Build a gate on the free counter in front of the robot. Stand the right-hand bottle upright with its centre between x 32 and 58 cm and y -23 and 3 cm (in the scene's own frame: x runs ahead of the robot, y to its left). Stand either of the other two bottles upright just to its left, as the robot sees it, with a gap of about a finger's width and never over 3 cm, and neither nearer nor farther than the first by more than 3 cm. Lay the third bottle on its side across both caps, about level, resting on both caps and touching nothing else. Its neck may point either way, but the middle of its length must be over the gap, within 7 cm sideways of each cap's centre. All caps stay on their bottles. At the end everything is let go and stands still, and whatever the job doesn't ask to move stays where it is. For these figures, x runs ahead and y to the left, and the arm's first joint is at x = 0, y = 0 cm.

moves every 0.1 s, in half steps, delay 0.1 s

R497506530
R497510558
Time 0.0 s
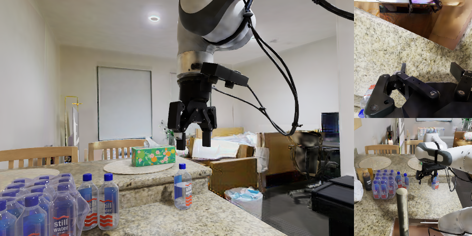C499 R511520365498600496430496429088e604452290

R494514588
R495516606501502498500
R492516616
R492510589
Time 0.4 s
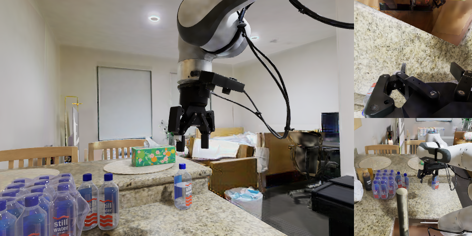C499 R511523375498600496429496430088e600450294

R492508589
R492506593504498497500
R493506605
R495504586
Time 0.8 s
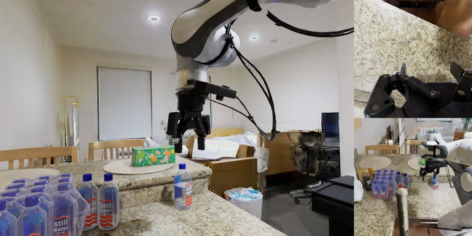C499 R510525387498600496428496430088e593447301

R495508590
R493510596504500497500
R492510607
R494508588
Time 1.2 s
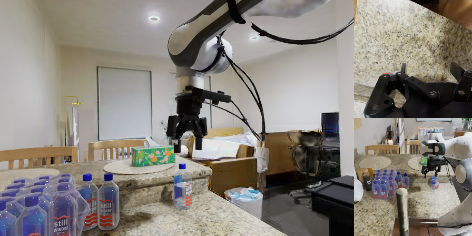C499 R509527398498600497428496431088e587445308

R494508592
R494508597
R494508608505498498500
R496506589
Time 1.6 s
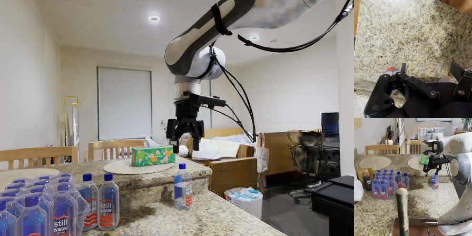C499 R508529410498600497427497431088e581445316

R494508592
R494510597504500497500
R494510608
R496508589
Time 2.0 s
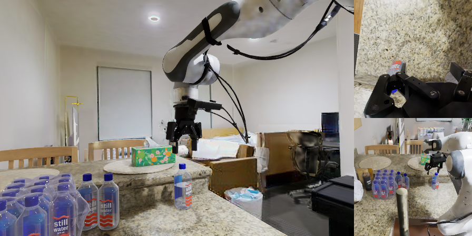C499 R507531421499600498427498432088e575445324

R494510592
R491510595
R488510605503500499500
R491506586
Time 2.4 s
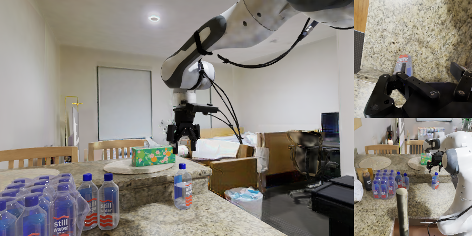C499 R507534433500600499427499432088e569447332

R488512587
R488516587
R488518587
R489514575
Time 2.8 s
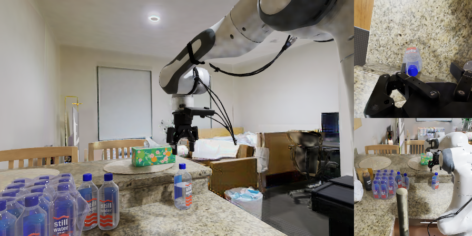C499 R507536444501600500426501433088e564450340

R489518561
R490518550
R489516541
R492512536
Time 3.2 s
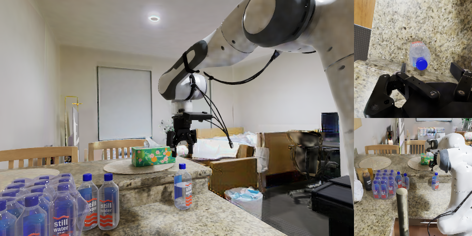C499 R506540453501600500426501433088e560454346

R495508531
R495508524
R495508520
R494510517
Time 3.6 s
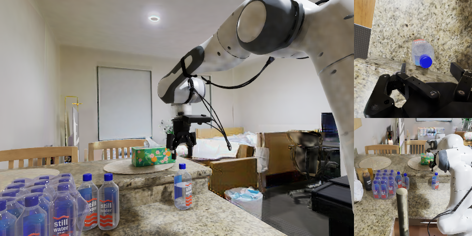C499 R506543456502600500426501433088e558456349

R494512517
R495510515
R496506514
R497500512
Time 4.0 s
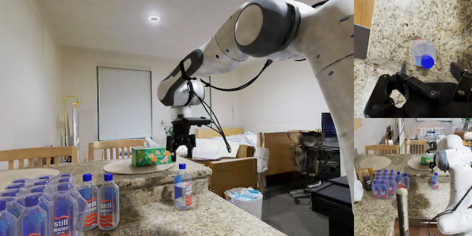C499 R505545456502600499426501433088e557457350

R497496512
R497494512
R497494512
R498496510
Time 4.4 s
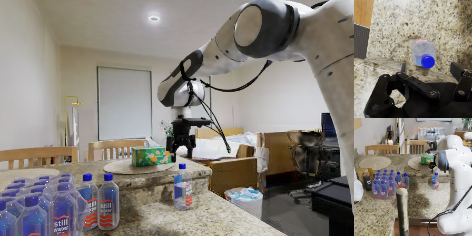C499 R505545457501600499426501432088e557457351

R499498506
hold
hold
hold
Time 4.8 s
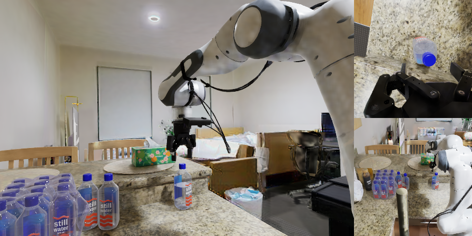C499 R505545458500600500427500432088e557457351

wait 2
R499528488500500500460
R500556480500500500460
R501566474500500500460
R500550476500500500460
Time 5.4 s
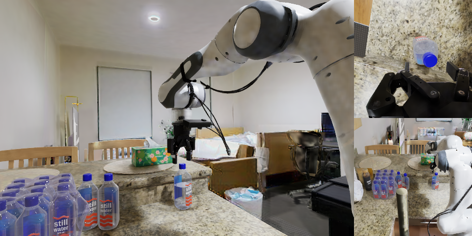C499 R505548458500600500427500432071e557457352

R500526480500500500460
R500502487500500500460
R501492489500500500460
R501492489500500500461
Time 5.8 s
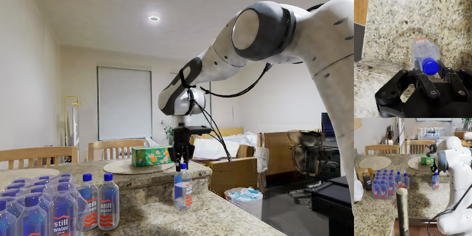C499 R505553457500600500427500432037e556458352

R501492489500500500466
R503492488500500500467
R503494488500500500467
R502478486
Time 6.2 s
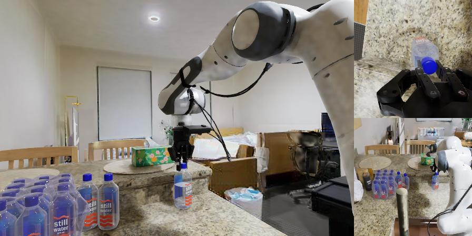C499 R505553458500600500427500432031e556458352

R503462484
R501450456
R498440428
R498442424498502499490
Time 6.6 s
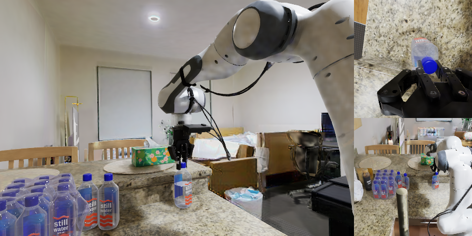C499 R504551457499600500427500432029e557457351

R501454403
R504468392499506497490
R508478380500506496490
R513482398503506495490
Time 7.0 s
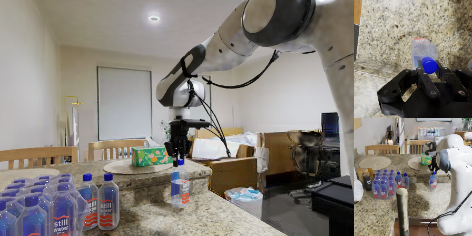C499 R501546447498600499427498432029e560453345

R513484398504506495490
R512484399506506496490
R509484392506506496490
R510484408505504498490
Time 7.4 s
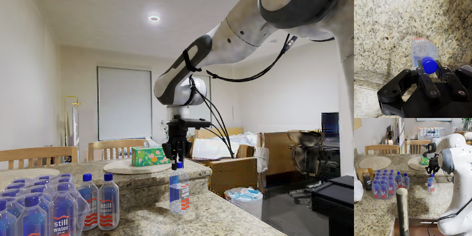C499 R500546433499600497426497433029e564450337

R509482405507504499490
R512482404507504499490
R511484397508506497490
R510484412508506497490
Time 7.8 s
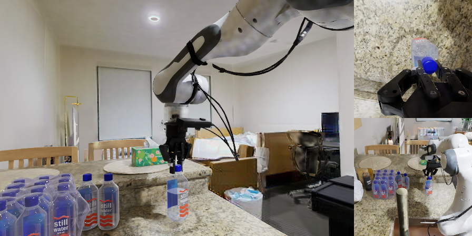C499 R499546421499600496425497434029e569447330

R509486414508504497490
R511488419508504497490
R511492424508504497490
R512492437510504498490
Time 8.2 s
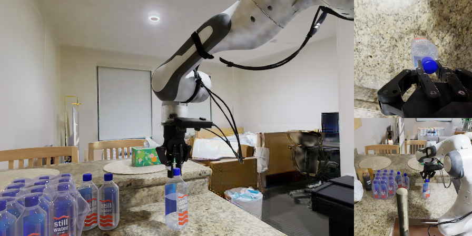C499 R498546409499600496425497434029e573445323

R513500453510504498490
R514508469509504500490
R515512478507504499490
R514512484507504499490
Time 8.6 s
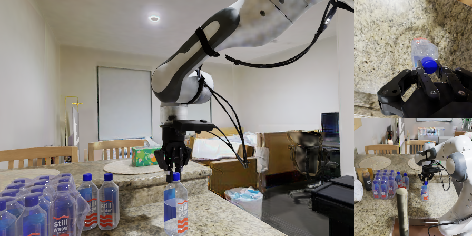C499 R498548402499600497425497434029e576445320

R511508485507504499490
R508506488507504499490
R507504490507502499490
R506500492507502499490
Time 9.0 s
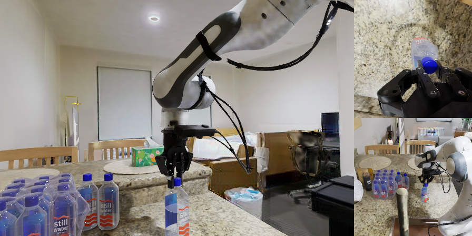C499 R499552401499600497424497435029e576445319

R507498494507502499490
R507500494505502498490
R507500494505502498490
R507500494505502498490
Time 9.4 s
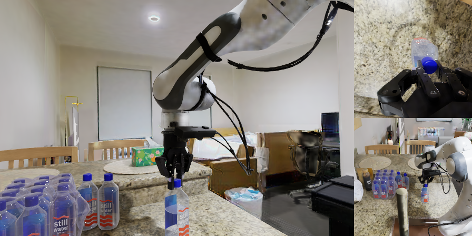C499 R499552401499600497424497435029e576445319

R507500494505502498490
R507500494505502498490
R507500494505502498490
R507500494505502498490
R507500494
R508500497
R507498499
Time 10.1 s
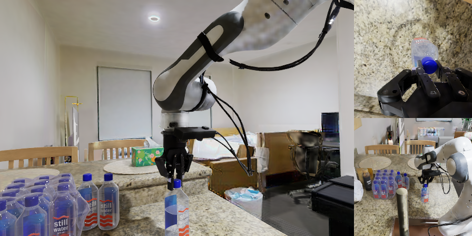C499 R499552400499600500424499435029e577445318

R506498501
hold
hold
hold
R502498501500500500540
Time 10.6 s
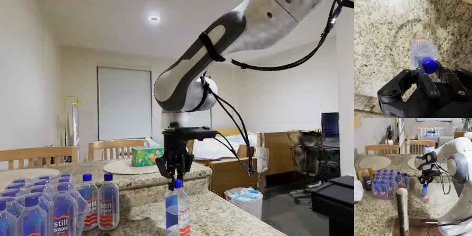C499 R499552400499600500424500435029e578445318

R502498501500500500540
R502478501500500500540
R502458501498500499540
R495428502502488505540
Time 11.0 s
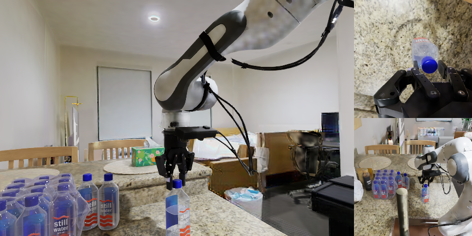C499 R499551400499600501424500435049e578445317

R488402503504474511534
R462410511506462516525
R438426515505456518517
R436456510500464515508
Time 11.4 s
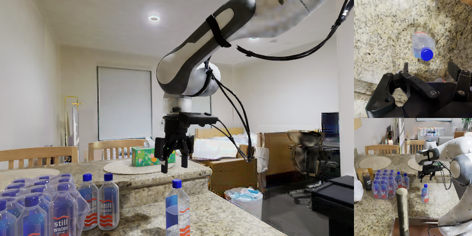C499 R498539402494600505431500428084e582445314

R417482512499464517500
R403498519499460517500
R408506523500466515500
R398510530500464518500
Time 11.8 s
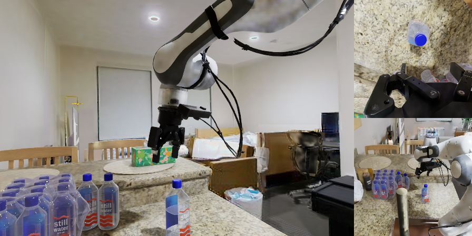C499 R490534403486599506444497417088e581445315

R389510534502460519500
R401508531500466518500
R396508533500464518500
R391506535502462519500
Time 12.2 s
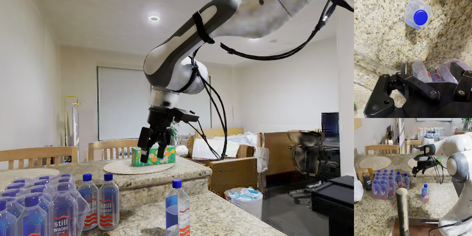C499 R479534406479598505459496409088e576445320

R401506533503466517500
R395508535502464519500
R388508536504460520500
R401508533503466517500
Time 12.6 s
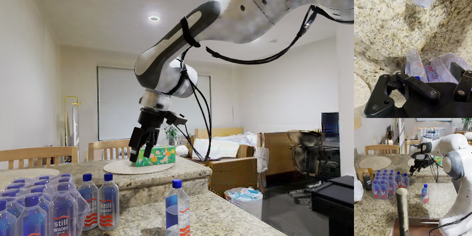C499 R468534409471596503475495403088e570446325

R393508536505464518500
R388508536506462520500
R399508532504466520500
R394510534504464520500
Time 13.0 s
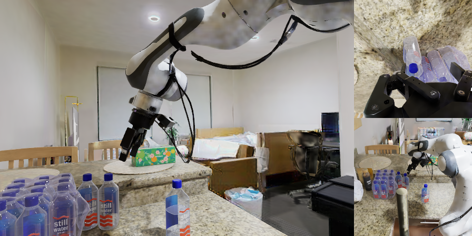C499 R457534413463593500491497400088e563448330

R386512535506460520500
R395510530505466518500
R391520531502474514500
R392526529500484509500
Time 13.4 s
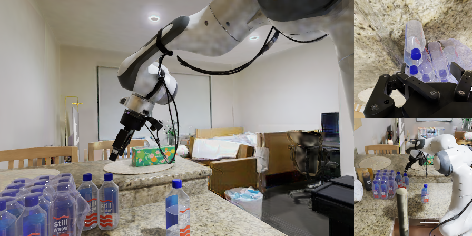C499 R446534416456590497507500400088e556451335

R395530526498488508500
R413528521497490505500
R424532515496492505500
R435534512496494505500
